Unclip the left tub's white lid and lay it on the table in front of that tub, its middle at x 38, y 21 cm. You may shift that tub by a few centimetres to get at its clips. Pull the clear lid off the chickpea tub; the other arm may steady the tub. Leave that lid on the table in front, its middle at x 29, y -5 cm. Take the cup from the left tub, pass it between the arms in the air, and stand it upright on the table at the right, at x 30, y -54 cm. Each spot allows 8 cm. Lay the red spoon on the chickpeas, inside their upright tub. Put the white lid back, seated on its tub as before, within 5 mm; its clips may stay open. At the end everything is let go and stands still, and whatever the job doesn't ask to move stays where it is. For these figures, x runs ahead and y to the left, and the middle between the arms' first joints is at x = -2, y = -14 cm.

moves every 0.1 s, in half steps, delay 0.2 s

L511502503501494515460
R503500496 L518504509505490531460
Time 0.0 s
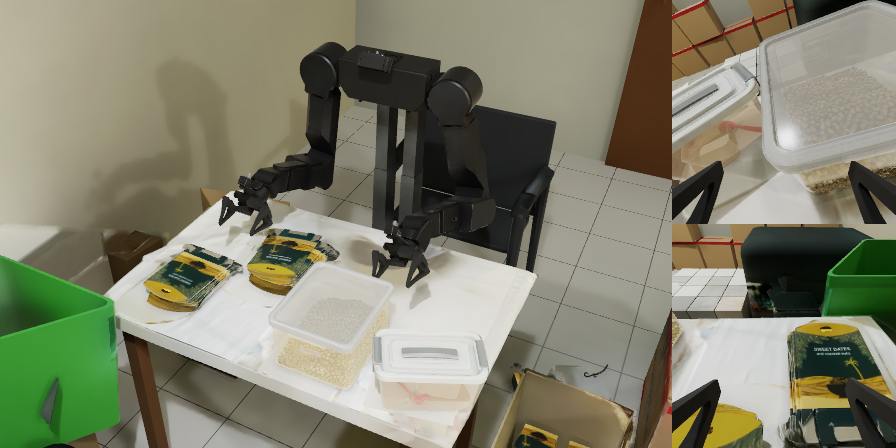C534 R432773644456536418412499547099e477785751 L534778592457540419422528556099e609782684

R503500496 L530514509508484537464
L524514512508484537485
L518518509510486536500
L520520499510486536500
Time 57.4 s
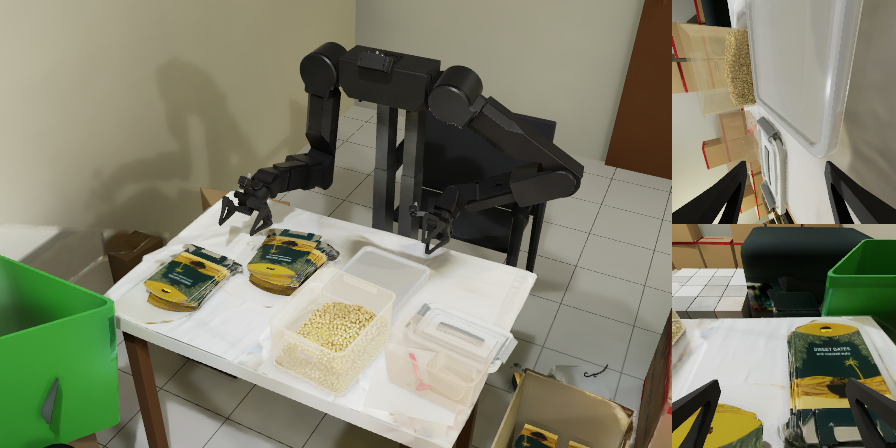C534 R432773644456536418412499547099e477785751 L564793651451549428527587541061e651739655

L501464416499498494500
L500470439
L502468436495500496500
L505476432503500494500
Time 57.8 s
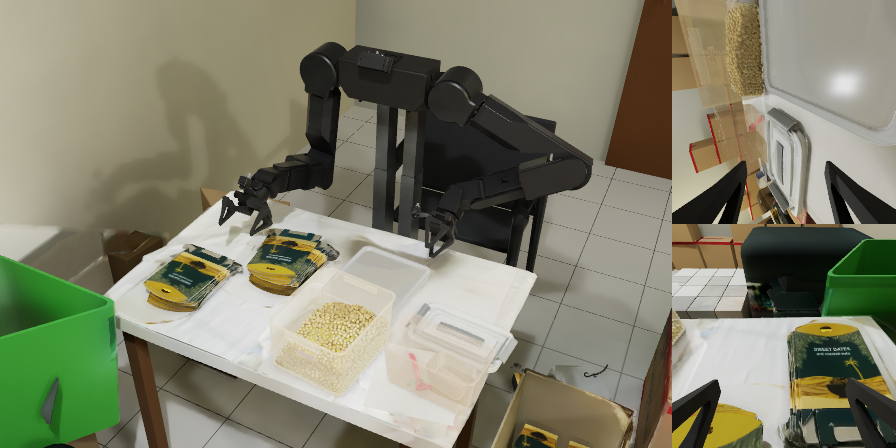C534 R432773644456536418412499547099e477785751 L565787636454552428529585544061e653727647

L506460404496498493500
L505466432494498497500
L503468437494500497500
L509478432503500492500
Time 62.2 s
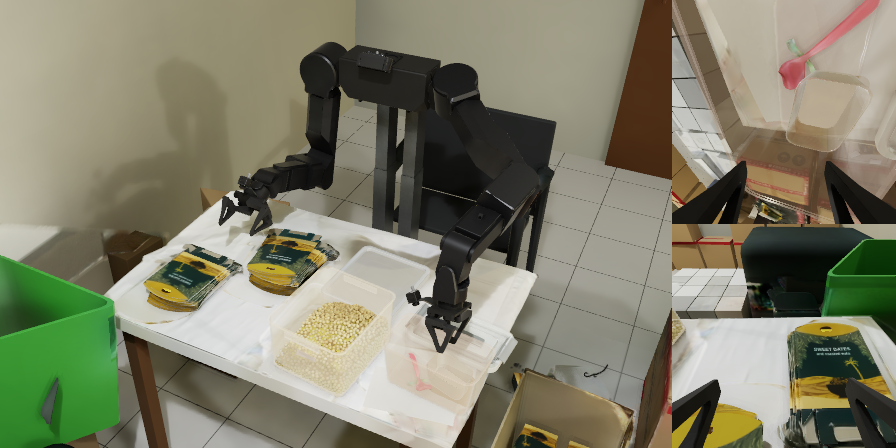C534 R432773644456536418412499547099e477785751 L563782540496594466555531578061e609712609

L502486490
L499488494
L501496497
hold
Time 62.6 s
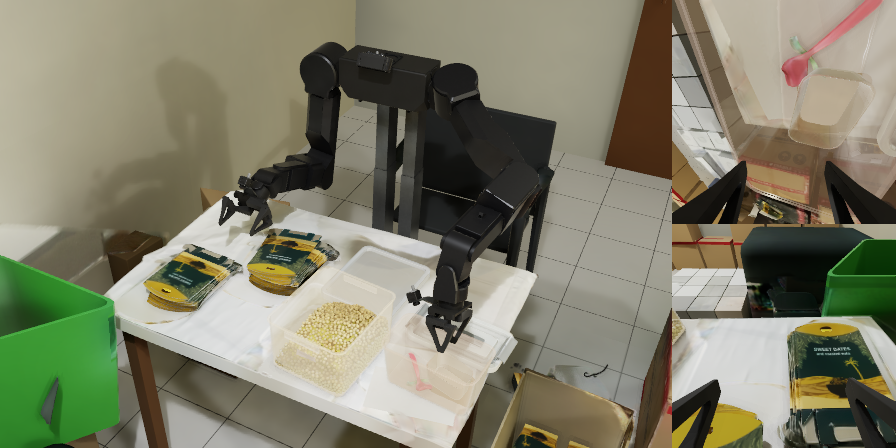C534 R432773644456536418412499547099e477785751 L563780539496594465555531577061e609711608

hold
L501530497503500496505
L501558493508500494505
L499554498509500495500
L496554497508500494500
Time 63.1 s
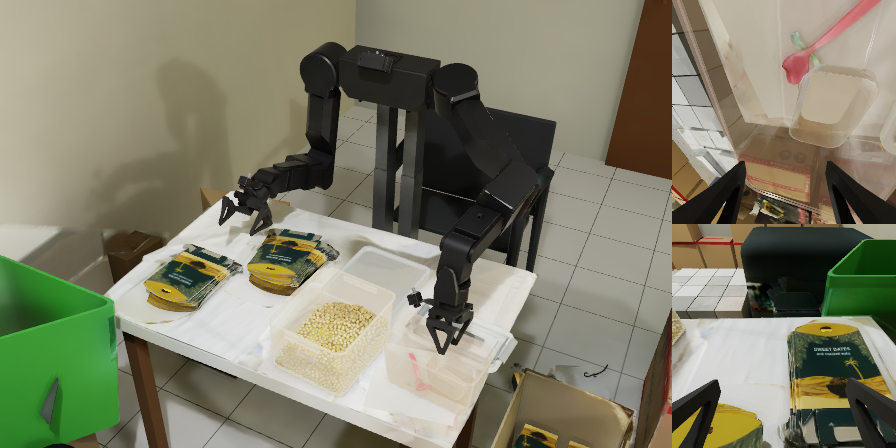C534 R432773644456536418412499547099e477785751 L564785538497594467556529578065e606712608

L503554494506498495500
L508550498506496495500
L501540502
L507540501
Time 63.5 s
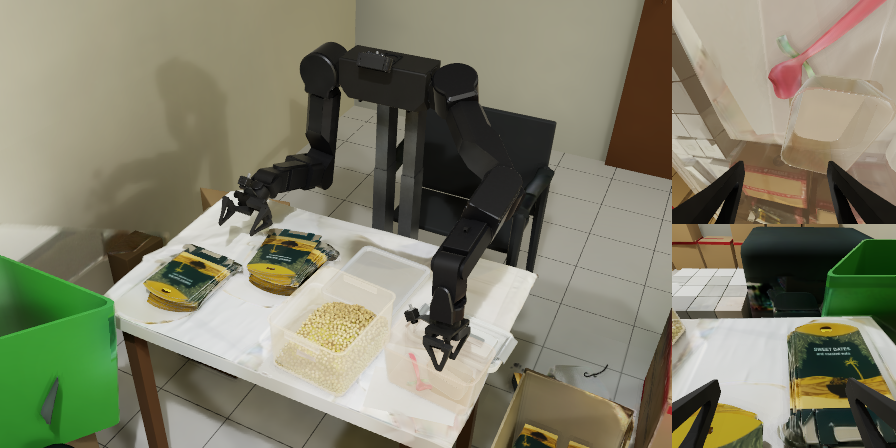C534 R432773644456536418412499547099e477785751 L562794537500596470557524578065e598713606

L509546504
L506550511
L504544512
L506530511
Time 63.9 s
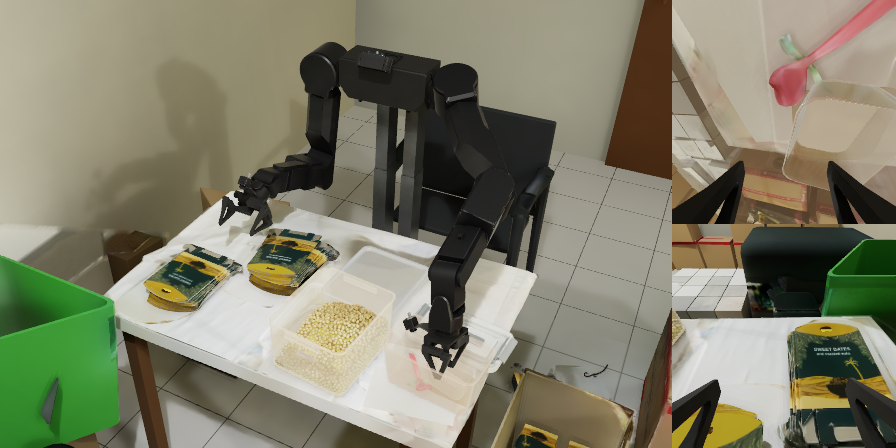C534 R432773644456536418412499547099e477785751 L563798536500595470557525579065e594715606

L505526509
L505528509
L503532510
L502534512
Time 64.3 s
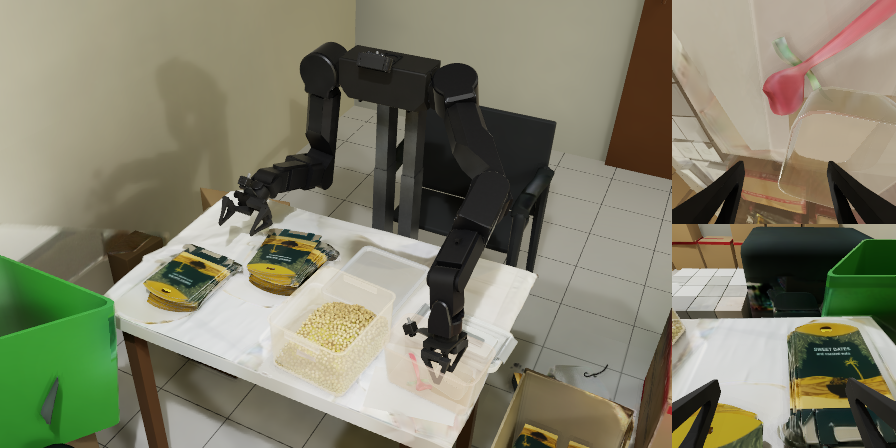C534 R432773644456536418412499547099e477785751 L563801535500595470556525579065e592717606

L503532510
L504526512
L506520511
L504516512
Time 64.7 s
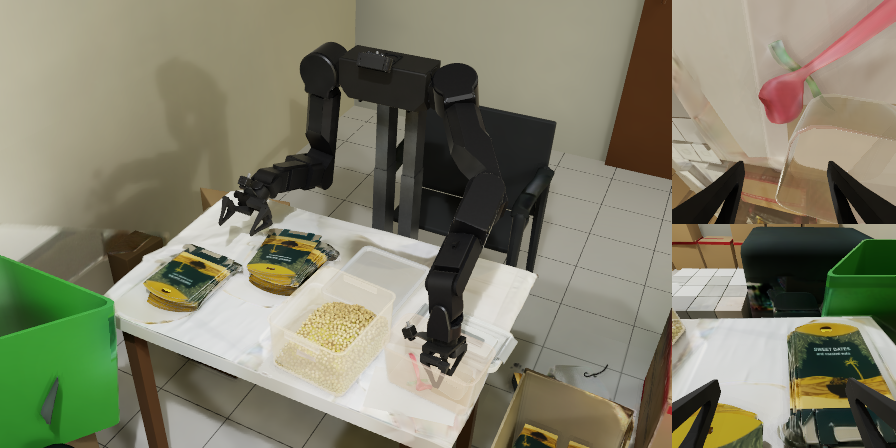C534 R432773644456536418412499547099e477785751 L562804535500595470557525579065e590718606

L503514510
L503516510
L503516510
L503512510
L501506506
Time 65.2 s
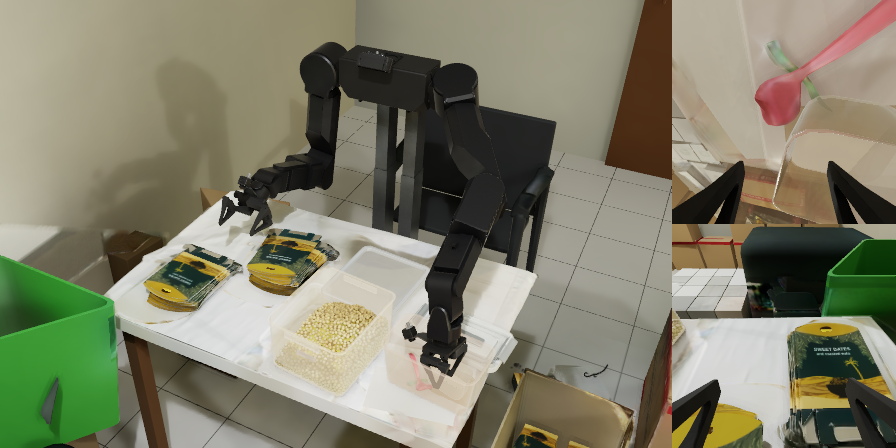C534 R432773644456536418412499547099e477785751 L563805536500596471557524579065e590718606

hold
hold
hold
L497500499500500500460
L500500500500500500460
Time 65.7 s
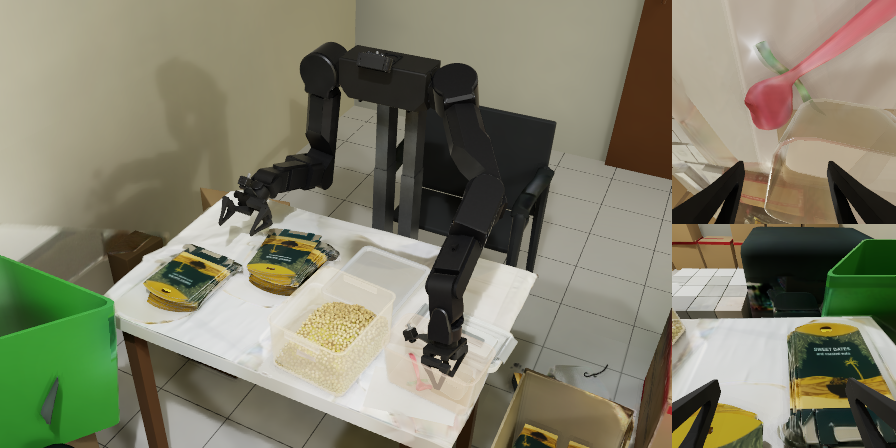C534 R432773644456536418412499547099e477785751 L563806537501596471557523579065e590719606

L500500500500500500460
L500500500500500500469
L500500500500500500484
L500502500500500500493
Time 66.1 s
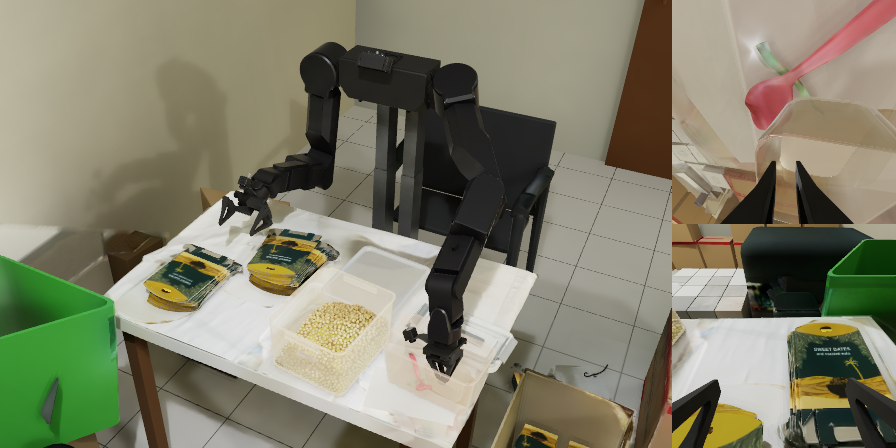C534 R432773644456536418412499547099e477785751 L563806537501596471557523579007e590719606

L500502500500500500493
L500502500500500500493
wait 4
L496492497
L495484496
L495478494496500502494
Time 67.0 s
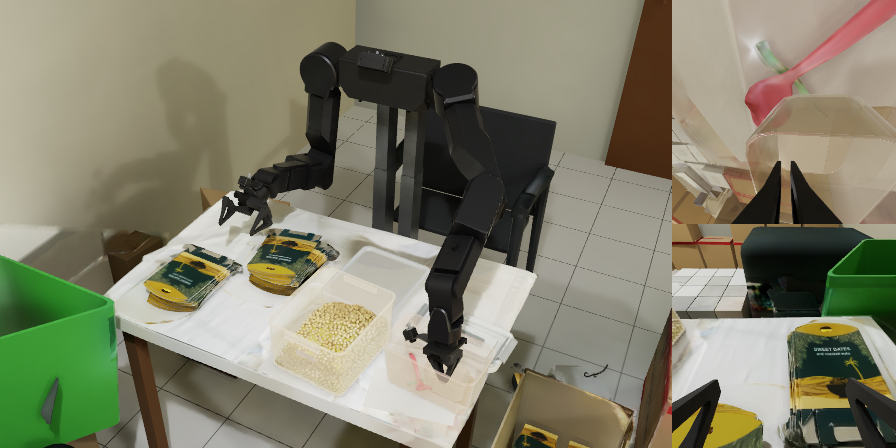C534 R432773644456536418412499547099e477785751 L564806537501596471557523579007e590718606

L493474490495502503495
L493456495497502506500
L503434492494500505500
L507412487490500507500
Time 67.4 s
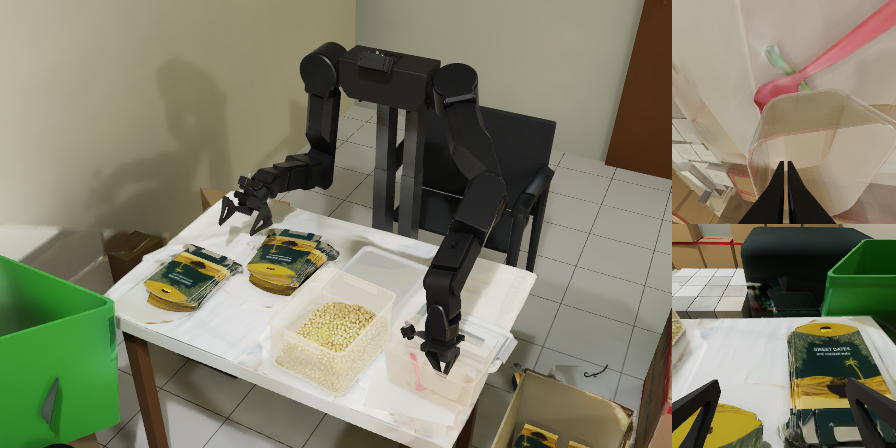C534 R432773644456536418412499547099e477785751 L561803537501596471558523578002e593717606

L506398486490498507500
L501418488492500506498
L491422496488502511498
L495420507484500513498
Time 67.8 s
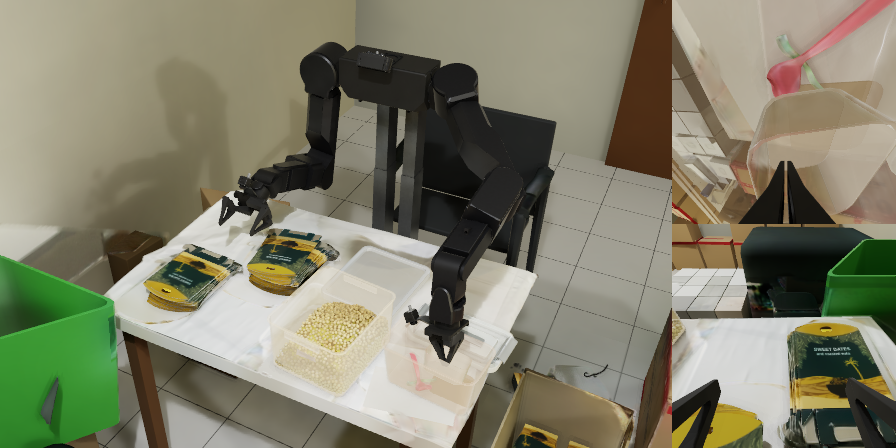C534 R432773644456536418412499547099e477785751 L563789537499595467556528578002e603713607

L503410510482502514498
L510446511490502507498
L499450516488502507498
L492440523485500510498
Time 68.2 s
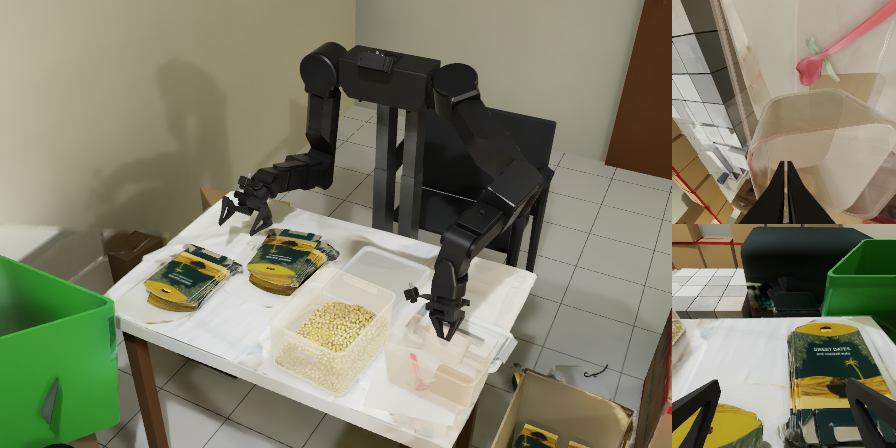C534 R432773644456536418412499547099e477785751 L562775538492591458554539575002e613712610

L491424525484502513498
L507442510489500508498
L491452521497496511498
L474458536505488513498
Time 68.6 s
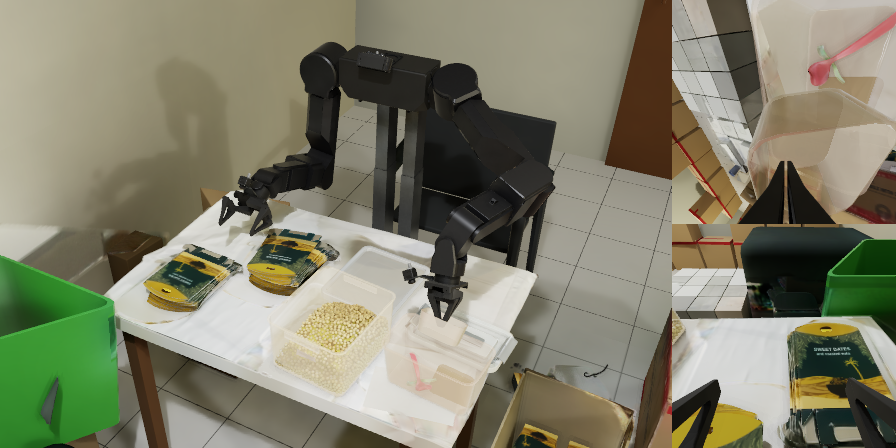C534 R432773644456536418412499547099e477785751 L559764542487586451551548571002e619713613

L471458531503492514498
L464470530507490514498
L454482542515484515498
L451490535514488513498
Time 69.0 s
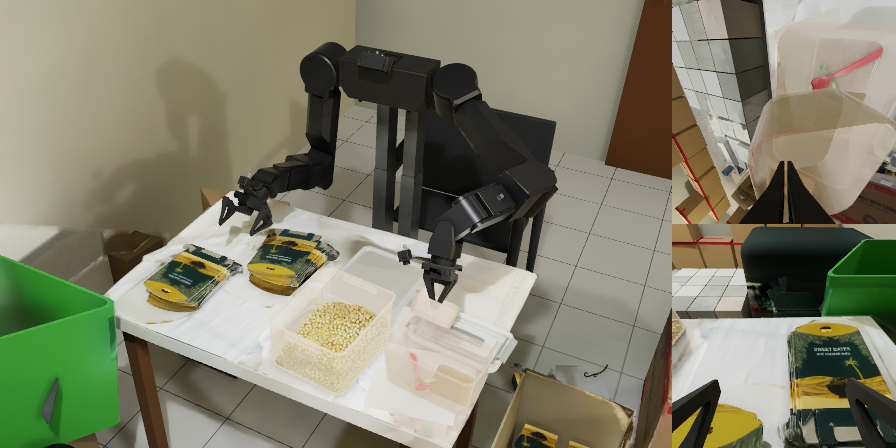C534 R432773644456536418412499547099e477785751 L555758550483588455540548578002e621715614

L444492541515492515498
L445488542516486514498
L451492539513488511498
R516492501497502511500 L443494546515490515498
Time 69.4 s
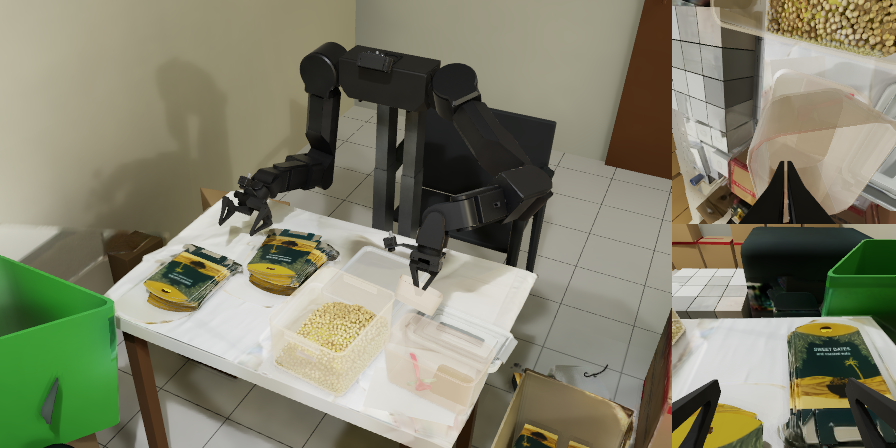C534 R432773644456536418412499547099e477785751 L546755557479591463526541587002e619717614

R530484502493502522500 L443494550519488515498
R546488501493500517500 L447494546515492512498e487492493
R552490504493500517500 L443490546514490513498e488488490
R548482504491502521500 L447486546515488510498
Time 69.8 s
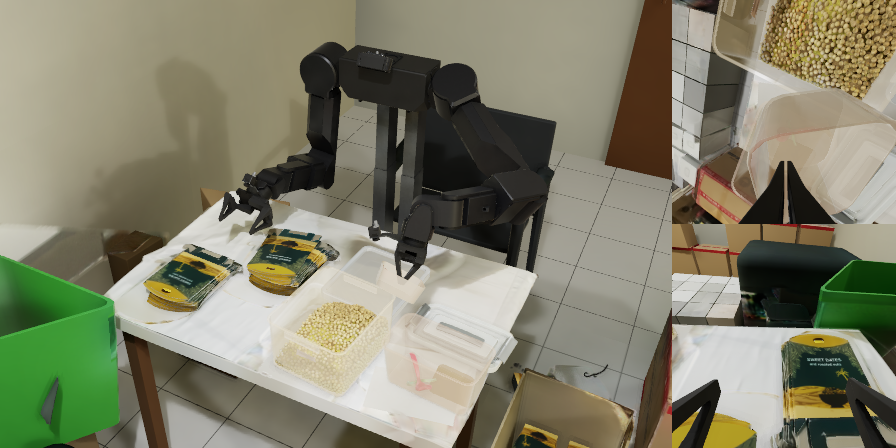C534 R434770644450528418413489549099e479785752 L534755566471592473512532594002e616719613

R547484503493502517500 L451476539512490514498
R548486504493502517500 L440480545513490516498
R549482503491502521500 L438482550516488517498e482490491
R546486505492500515500 L445490549515492515498e485482490
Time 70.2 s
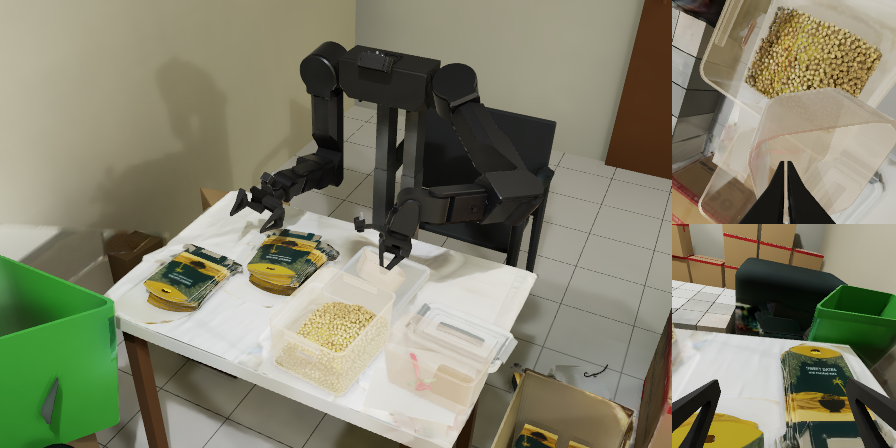C534 R441766644444515418418478552099e485786754 L525752574466592479499522598002e614719612

R547488503492500515500e514498513 L452488546512492510498
R543482504492502523500e509498513 L445476542515486515498
R547490500495498521500 L441478547513492516498
R541496505496502518500 L440484554516492517498e475498491
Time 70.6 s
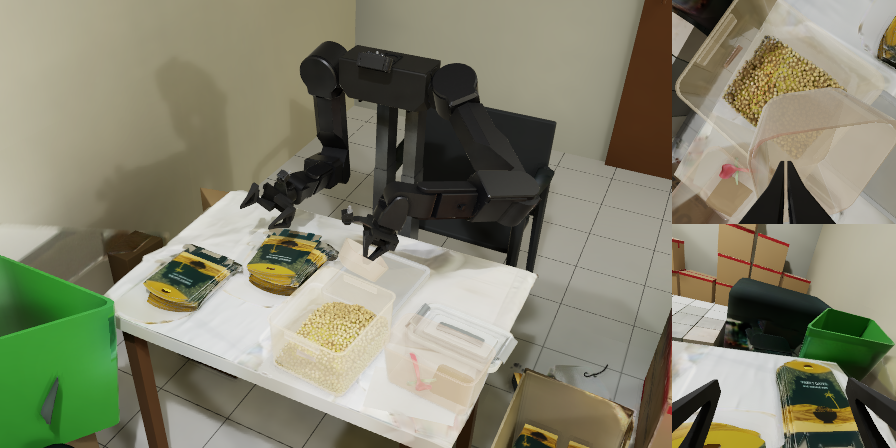C534 R448761644442500419423469556099e490786756 L515751582459590486486509599002e610720611

R543496504495502521500 L444490552517486516498e477494492
R546502498497500515500e507500505 L455490544512492510498
R545506499499502514500e500500504 L442478549513492516498
R546500498498500522500 L438478550516488517498
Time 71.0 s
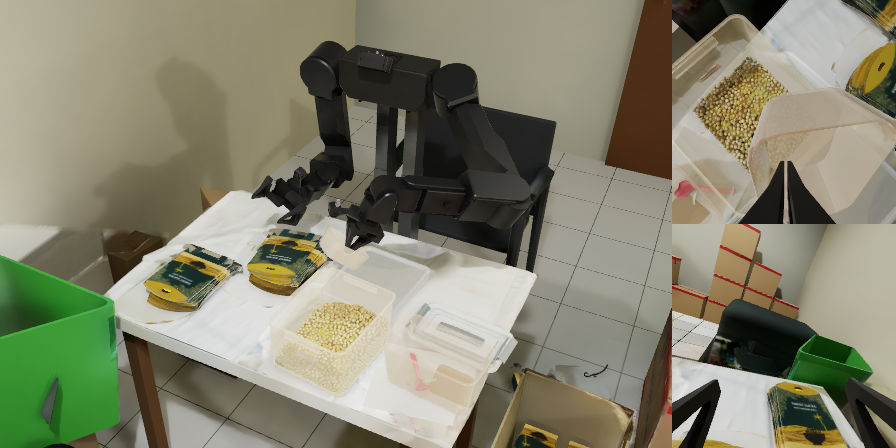C534 R455757646440486421430462560099e492785757 L505751591451587493477495597002e605722610

R538504500497500520500 L444484552515492515498e466510495
R539506502499502519500 L445488554516492517498e464510496
R544502502498502522500e501500502 L449488549516488514498
R545502499497500515500e496500497 L447484550515490515498
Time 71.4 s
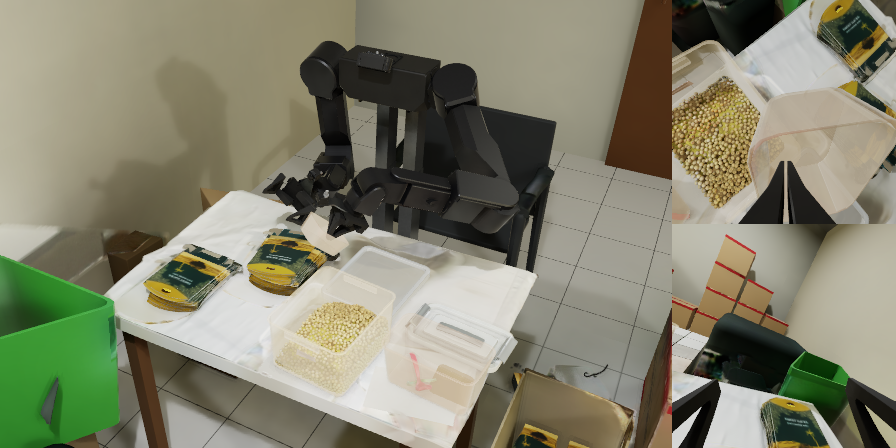C534 R461753646442472423439452563099e493786756 L495748599443582496467481593002e598725609

R546502494499498519500 L441484556516492517498
R542496498497502524500 L443488555517488516498
R538498498497502520500 L447486550517490516498
R525508496499500507500e487500493 L447484553516490517498
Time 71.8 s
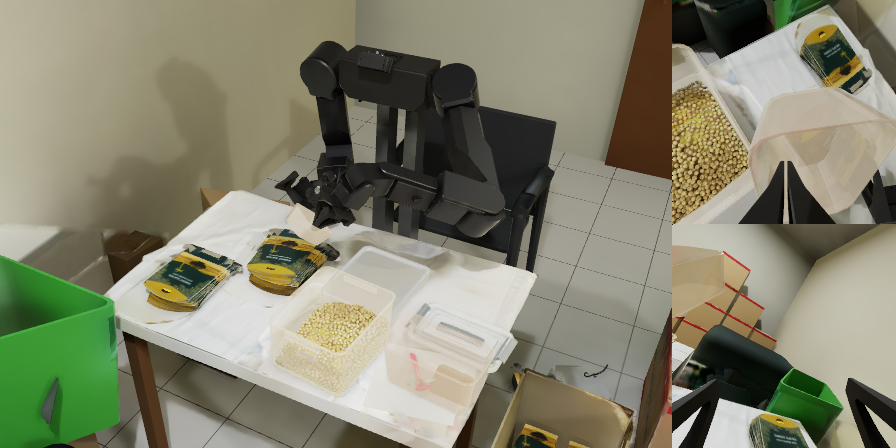C534 R469750647446459426449447567099e493786756 L484746608435576499460467585002e590730610

R513512495e479500495 L450484547517486516498
R510508493 L451486548516492514498
R498506496 L468488533508496511498
R500502496 L475490522507494510498
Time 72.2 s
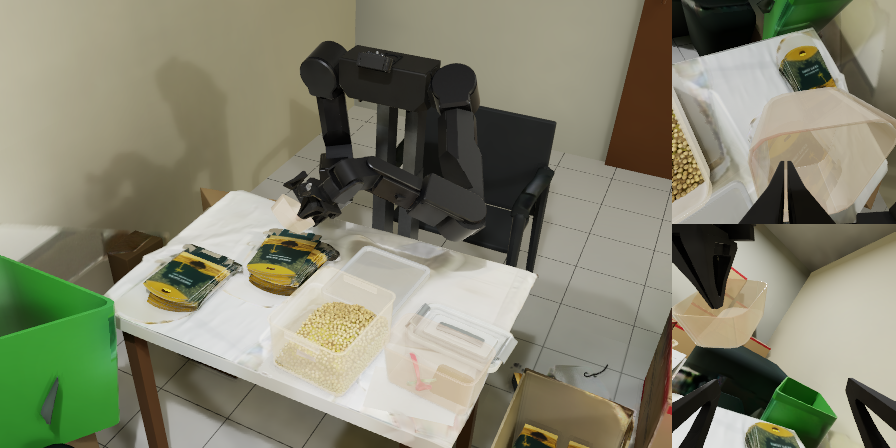C534 R472751647447458427450446568099e493786755 L474744617428569501457453577002e581737612

R500502496 L479490516508492507498
R500502496e472500494 L473490526506496508498
Re472500494 L475488522505498509498
R503498496 L483492516505496506498
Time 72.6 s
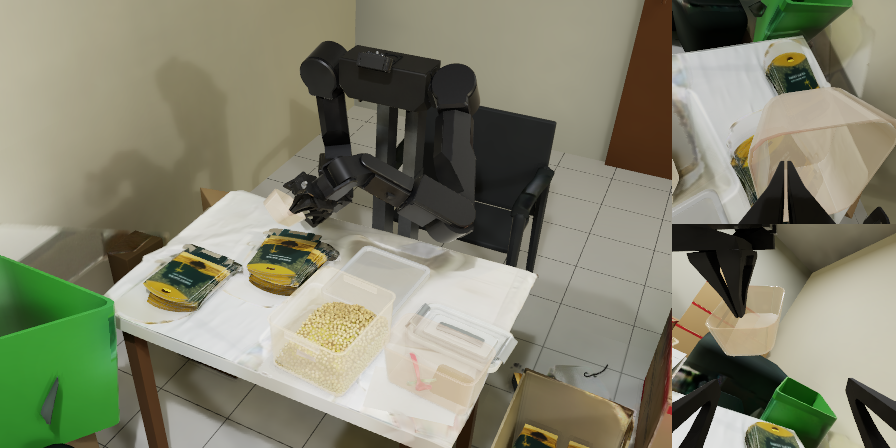C534 R472751647446458427450446568099e491786755 L470743621424565501456447573002e575740615

L488494511505496504498
L485492515503498505498
L486492512505498504498
L486492512505498504498
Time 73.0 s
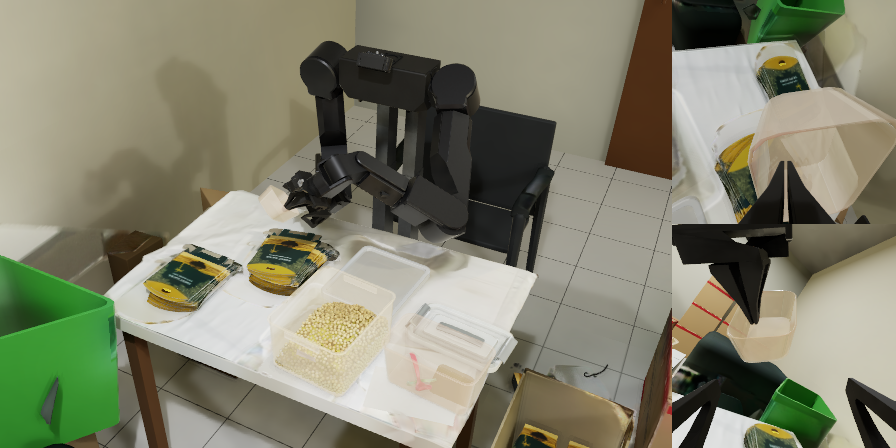C534 R472751646448457426450445567099e489786755 L467743623423563501455444570002e572743616

Re486500499 L489494508503498505498
Re486500499 L494496505
hold
R496500500 L500494500
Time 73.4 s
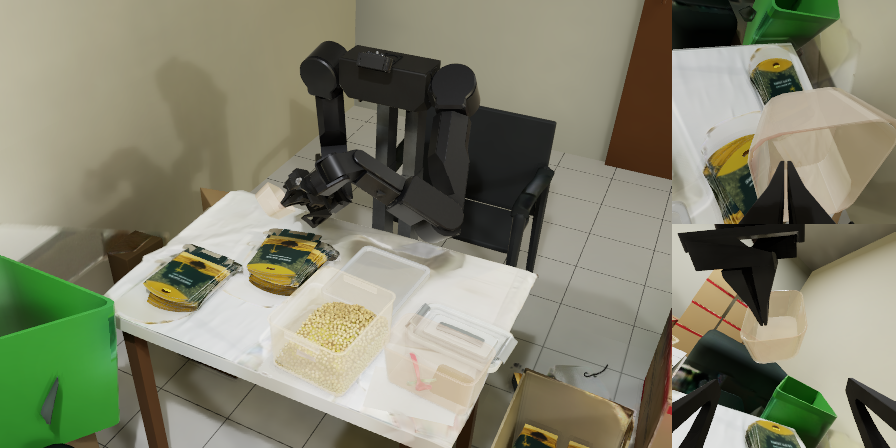C534 R473751646447458426449446567099e488786755 L465742625421562502456442568002e570744617

L497494499
L497494499
L498496501
hold
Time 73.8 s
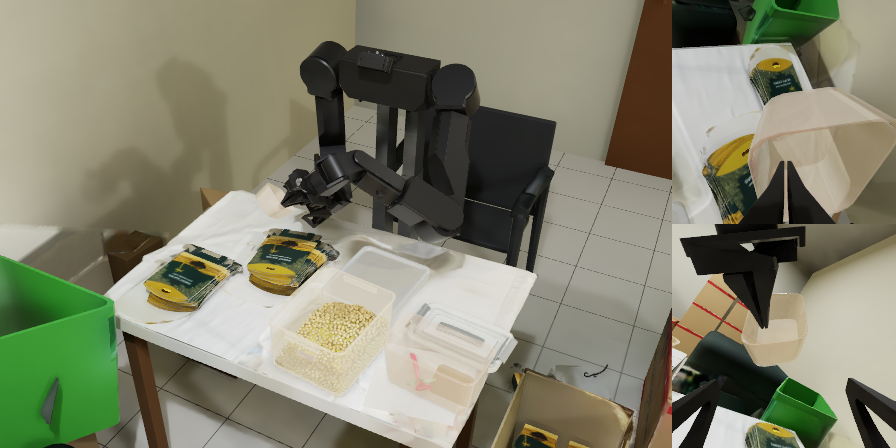C534 R472751647447458426450446567099e487786754 L465742625421561502456441568002e570744618

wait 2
R489488479
R476476458
R469466451
R468472460
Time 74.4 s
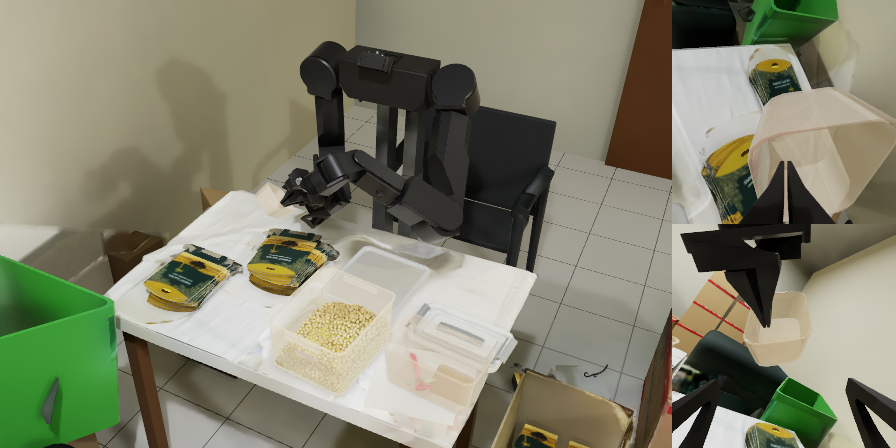C534 R471749643448458426450445566099e485786751 L465742625421561502456441568002e570744618

R475486470
R484494483
R488494486
R487496484e485498481
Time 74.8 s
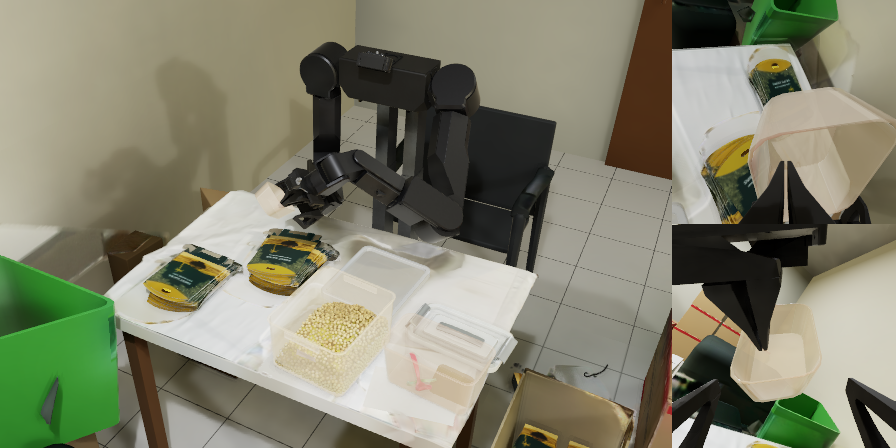C534 R467744637449456426451445567099e481786744 L465742625421561502456441568002e570744618

R486492482e482498478
R489490483
R493496488
R493500488
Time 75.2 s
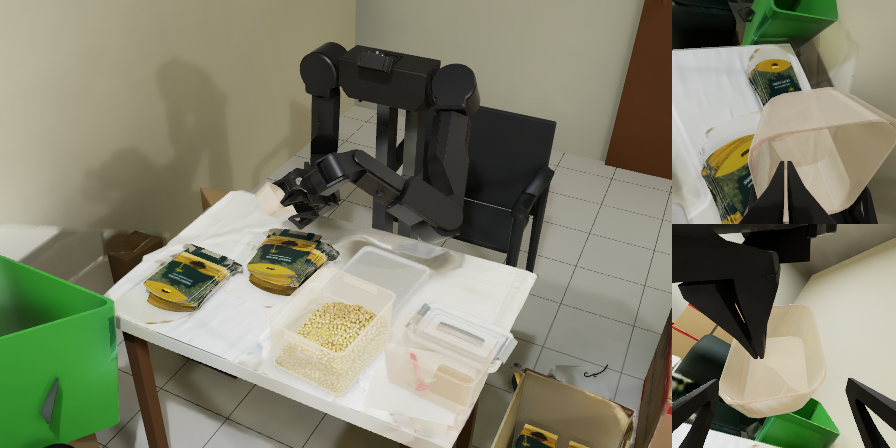C534 R464742634447456427451446568099e479786740 L465742625421561502456441568002e570744618

R493498488
R492498489
R495500494
R496502497
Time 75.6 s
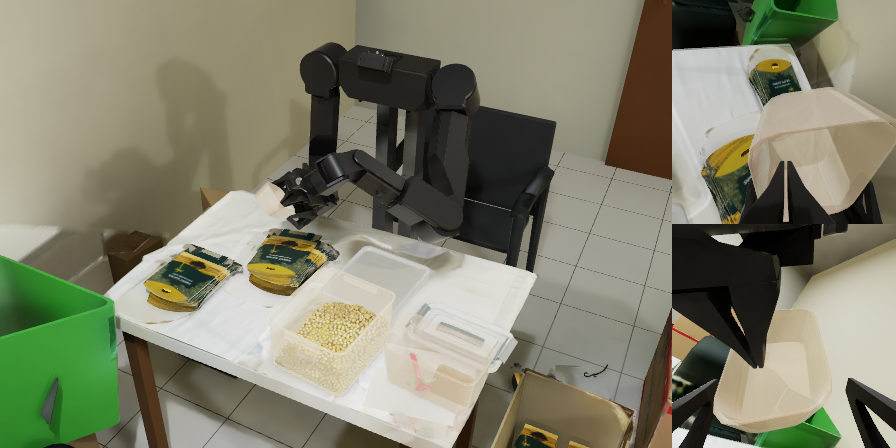C534 R464742632448456427451445568099e478786738 L465742625421561502456441568002e570744618

R497504499
R497504499
hold
hold
